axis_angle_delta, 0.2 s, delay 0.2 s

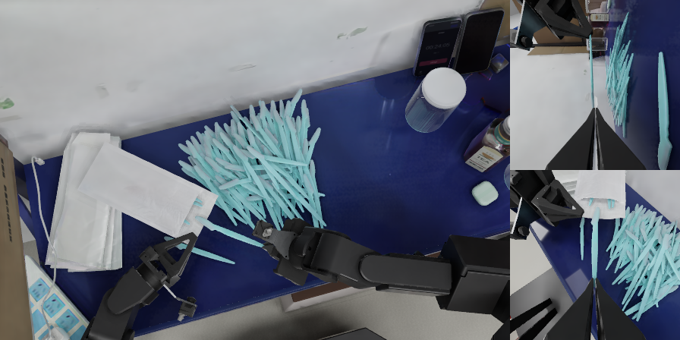R 381 0 106, 35 51 -79, 81 -59 -3, 3. L 435 137 87, 49 -87 0, 0 0 -100, 1. Camera 219 74 1221, 27 -7 -96, -25 -97 0

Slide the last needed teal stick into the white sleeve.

right position: 3.6 3.5 0.0; rotation: -0.84 0.54 -0.02 9.8; gripper: 0.0
left position: 0.0 0.0 0.0; rotation: -0.50 -0.84 0.21 0.2; gripper: 0.0
